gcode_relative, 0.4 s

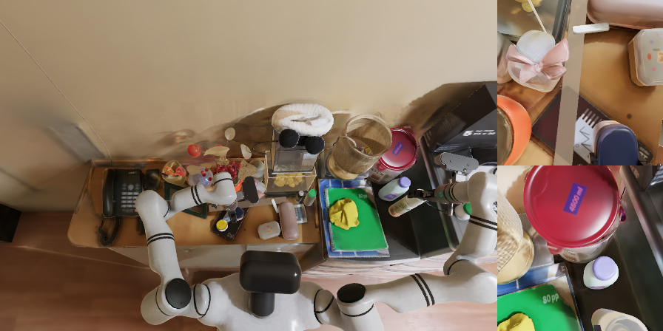R 343 -525 300, 26 -5 -96, -18 -98 0, 46. L 309 111 113, 1 -3 -100, -97 -25 0, 44. Camera 23 34 1190, 42 2 -91, 5 -100 0

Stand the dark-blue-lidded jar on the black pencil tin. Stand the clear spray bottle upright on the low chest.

T1 G91 G1 X9.1 Y-21.7 Z-37.9 A0.1 B-0.3 C-3.1 S35.2
T2 G91 G1 X10.4 Y13.7 Z-15.4 A0.0 B0.3 C-12.6 S33.0
